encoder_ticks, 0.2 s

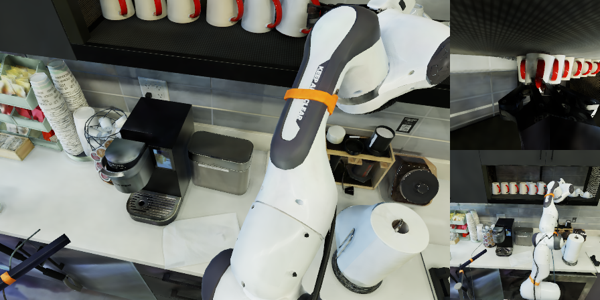R joints 2 28 -29 -41 76 121 -57, 806 -33 737, 83 52 -19, -53 85 1, 18. Camera 94 3 1029, 63 16 -76, 25 -97 1
2074,2372,1712,1580,2917,3421,1402,18

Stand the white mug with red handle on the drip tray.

2063,2333,1706,1551,2915,3390,1395,0
